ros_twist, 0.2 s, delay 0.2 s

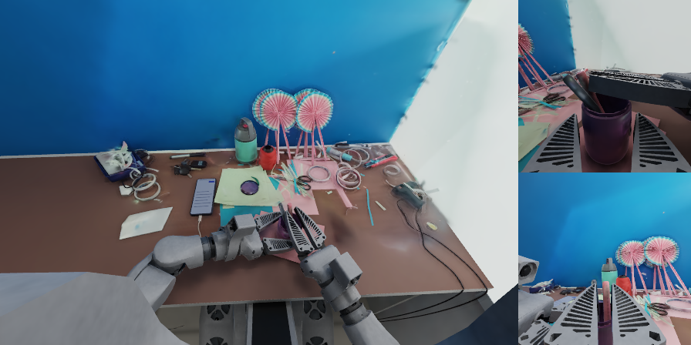R 195 -69 116, 89 44 15, 46 -89 -9, 24. L 187 -68 48, 36 -89 -29, -93 -37 0, 95. Base. Head 0 47. Camera -114 26 627, 68 0 -74, 0 -100 0

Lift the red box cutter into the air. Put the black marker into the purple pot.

right_twist: {linear: {x: -0.070, y: -0.027, z: 0.057}, angular: {x: 0.01, y: -0.04, z: 0.02}}
right_gripper: {position: 0.025}
left_twist: {linear: {x: -0.013, y: 0.093, z: 0.067}, angular: {x: -0.01, y: -0.05, z: 0.02}}
left_gripper: {position: 0.097}
cmd_vel: {linear: {x: 0.000, y: 0.000}, angular: {z: 0.00}}
head: {pan: 0.00, tilt: 0.00}
